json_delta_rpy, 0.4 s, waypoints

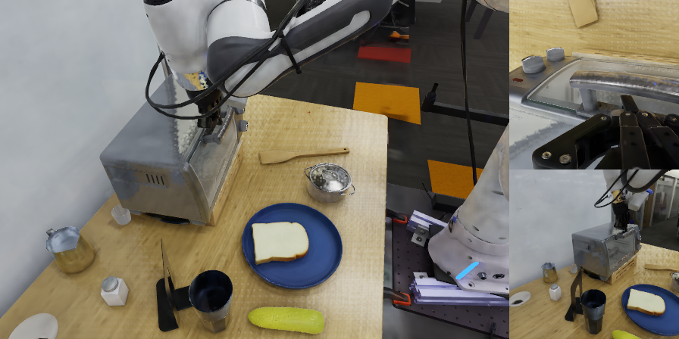R 632 -5 248, 3 -42 -91, -10 90 -42, 0. Camera 365 550 653, 22 -70 -68, -95 -30 0

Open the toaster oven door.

{"arm": {"position": {"x": -44.9, "y": -6.5, "z": -13.1}, "rotation": {"roll": -0.4, "pitch": -5.5, "yaw": -0.5}}}
